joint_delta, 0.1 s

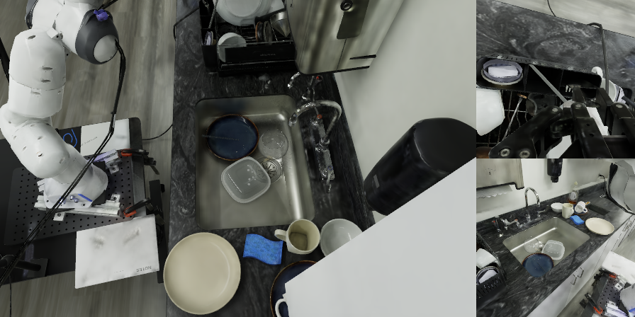R joints 31 35 16 -50 5 88 38, 516 510 342, -13 22 -97, -7 97 23, 19. Camera 464 -521 974, 8 44 -89, 98 -20 -1

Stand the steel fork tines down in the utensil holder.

R522552502595492452514481
